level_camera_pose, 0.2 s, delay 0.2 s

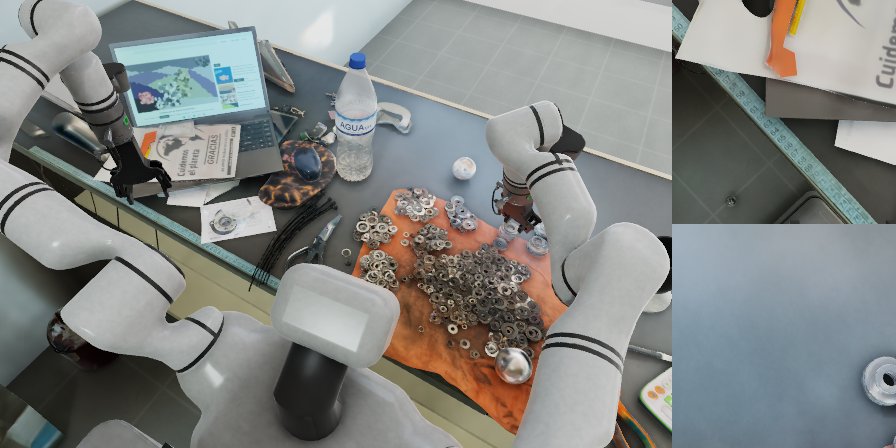R 352 674 528, 30 93 24, 62 0 -79, 28. L -363 609 550, 0 100 0, 96 0 28, 62. Camera 711, 0 79 61, 100 1 0
R588669382530593524562500421028 L409652388500600500596500528062

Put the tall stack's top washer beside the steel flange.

R588661382529593524562501422024
